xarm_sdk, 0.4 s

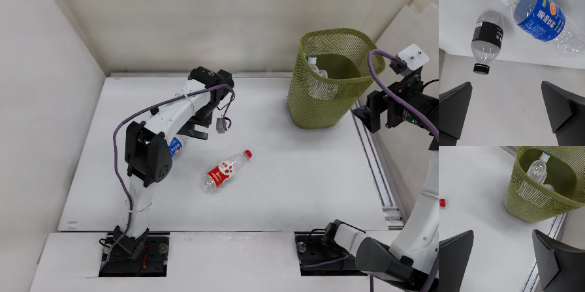R 269 -317 394, 83 36 -42, 49 -84 24, 72. L 384 173 167, 19 41 -89, -98 9 -17, 86. Camera -110 41 852, 50 0 -87, -1 -100 0
right.set_servo_cartesian([269.5, -317.1, 394.4, 150.7, -61.0, 56.3])
right.set_gripper_position(685)
left.set_servo_cartesian([384.4, 172.9, 167.1, -169.1, 24.8, -90.6])
left.set_gripper_position(812)

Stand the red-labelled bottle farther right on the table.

right.set_servo_cartesian([269.5, -317.1, 394.1, 150.6, -61.0, 56.3])
right.set_gripper_position(688)
left.set_servo_cartesian([336.7, 126.9, 165.5, -169.2, 13.1, -77.2])
